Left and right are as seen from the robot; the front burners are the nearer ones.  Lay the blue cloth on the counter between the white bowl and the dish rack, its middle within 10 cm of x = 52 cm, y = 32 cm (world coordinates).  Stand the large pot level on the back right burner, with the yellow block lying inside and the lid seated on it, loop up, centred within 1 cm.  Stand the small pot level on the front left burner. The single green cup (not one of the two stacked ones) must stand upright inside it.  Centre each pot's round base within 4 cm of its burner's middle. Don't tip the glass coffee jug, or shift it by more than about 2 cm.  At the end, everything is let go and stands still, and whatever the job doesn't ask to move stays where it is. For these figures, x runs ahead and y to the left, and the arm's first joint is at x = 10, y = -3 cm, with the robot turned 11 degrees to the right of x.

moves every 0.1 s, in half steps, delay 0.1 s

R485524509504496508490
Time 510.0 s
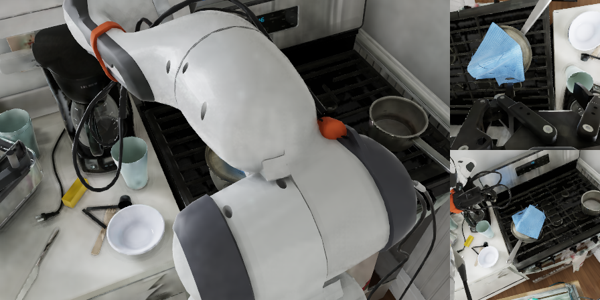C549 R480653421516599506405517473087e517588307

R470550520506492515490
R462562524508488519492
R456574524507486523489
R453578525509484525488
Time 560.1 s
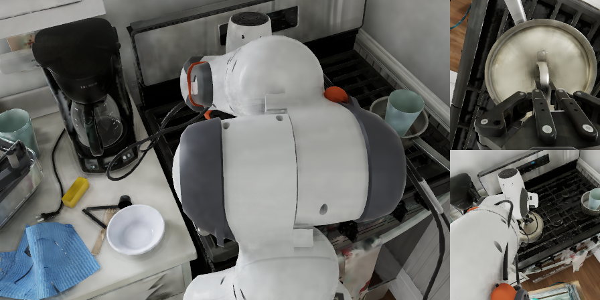C549 R513704430500600500429500570013e517587321

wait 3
R500482500
R500464500
R500436500
R498410499
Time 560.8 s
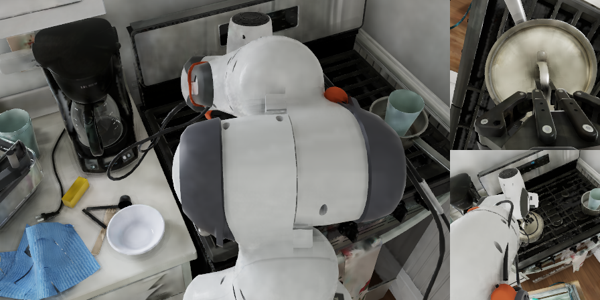C549 R513703430500600500429500571013e516587321

R498418499
R496438499
R494462498
R494478498
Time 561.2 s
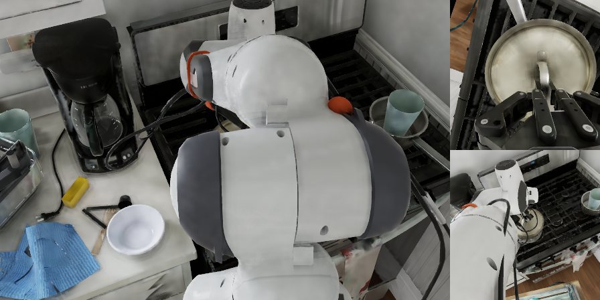C549 R514695430501600501430500571013e516587317

R493484500
R493484502
R493486502
R495490504
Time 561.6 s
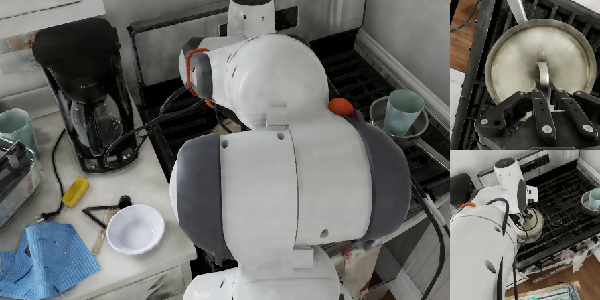C549 R514693429501600500429501571013e516587316

R496496502
hold
hold
hold
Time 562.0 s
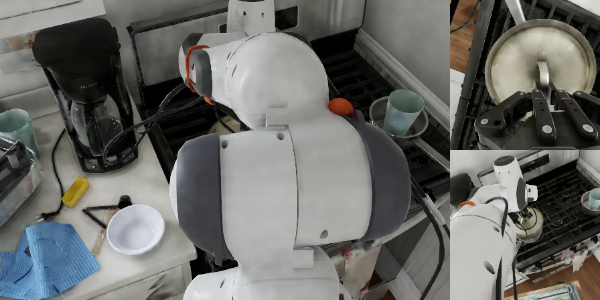C549 R513692430500600500430500571013e516587316

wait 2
R505502526500488500490
R512504557500478500490
R516504571500476500490
R522508593500472500490
R528512605498470499490
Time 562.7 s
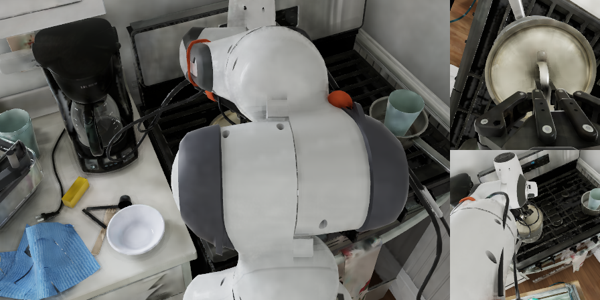C549 R514691434500600500423500564013e517587320

R532512613498466499490
R528512592500474497490
R529512593500474497490
R531510594498472496490
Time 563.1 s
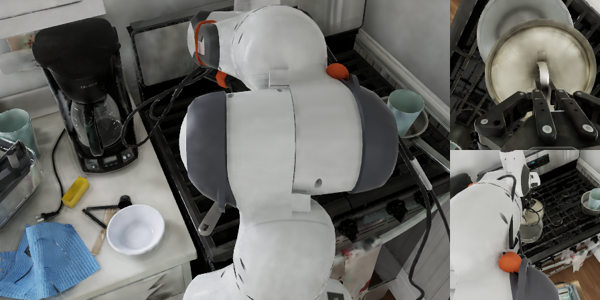C549 R516692447499600501415498553013e518588332

R534508604498468496490
R531508584498476496490
R534510590498474496490
R536510594498472496490
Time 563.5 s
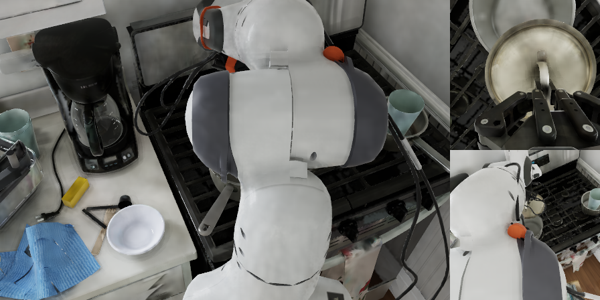C549 R518692459498600501409498541013e518591343

R539508603498468496490
R535508585499474494490
R537516589499470494490
R536522594499466494490
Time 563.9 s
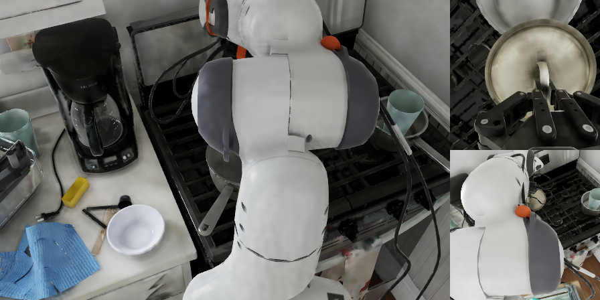C549 R520692470498600501404498527013e519595353

R535522585499468494490
R536542581499474494490
R534564574498480493490
R530574566498486493490
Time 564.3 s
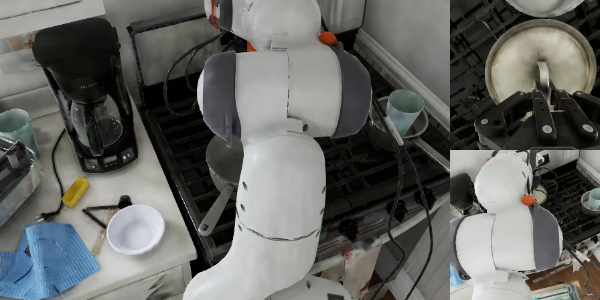C549 R523696480498600501401498513013e520600362

R525588552499490494490
R521596541501494496490
R518598532504496495490
R519580525504498495490
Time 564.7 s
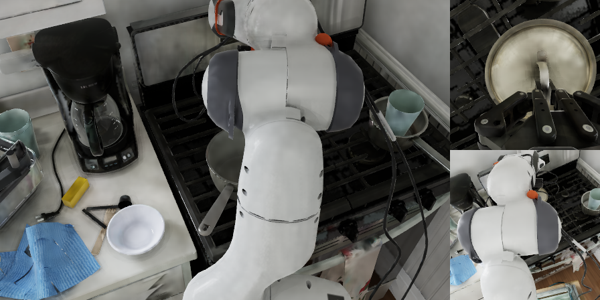C549 R524708485498600499400498509013e521606370

R518568519504498495490
R516558515504498495490
R516550512504498495490
R515544509504498495490
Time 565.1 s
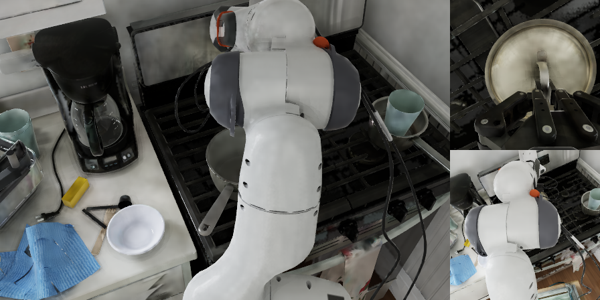C549 R524717486498600498400498509013e522610374

R515540509504498495490
R517536508505498494490
R515532507505498494490
R515530507505498494490
